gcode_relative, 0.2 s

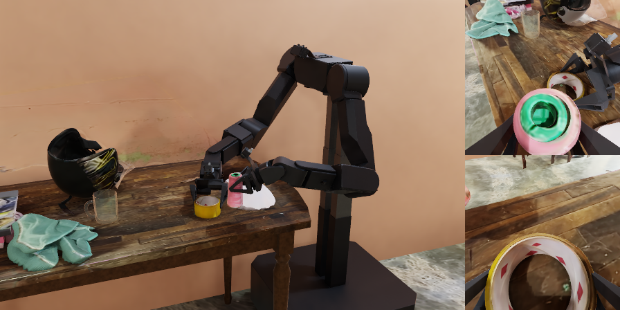R 533 184 34, 34 77 -53, 92 -40 0, 90. L 470 285 139, 77 -45 -45, -50 -87 1, 48. Camera 983 1690 794, -32 -88 -34, -94 34 0

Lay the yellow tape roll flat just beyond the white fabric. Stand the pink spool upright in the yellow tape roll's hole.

T1 G91 G1 X0.7 Y-0.5 Z-0.4 A0.1 B0.2 C0.1 S54.3
T2 G91 G1 X0.0 Y0.0 Z0.0 A0.0 B0.0 C0.0 S4.6
